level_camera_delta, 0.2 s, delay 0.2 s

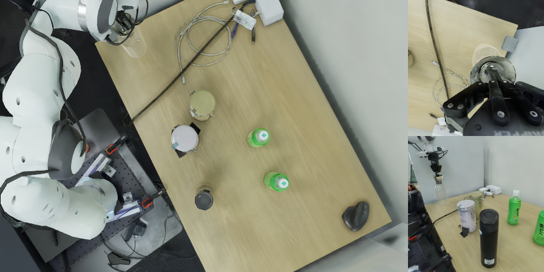R -276 1108 465, -1 100 -1, -69 0 73, 5. Camera 1361, 0 100 8, 100 0 0

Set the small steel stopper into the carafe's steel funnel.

R500501497501500499495
